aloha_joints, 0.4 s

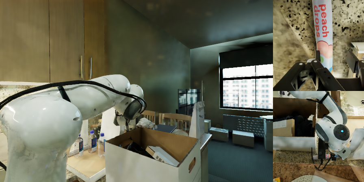R joints -2 73 40 -66 -44 124 -48, 683 299 48, -3 2 -100, -100 0 3, 52. Camera -106 -354 514, 80 59 0, 59 -80 -1
[-0.030, 1.268, 0.691, -1.147, -0.768, 2.163, -0.842, 0.59]

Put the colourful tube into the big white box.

[0.018, 1.328, 0.661, -1.061, -0.792, 2.190, -0.828, 0.60]
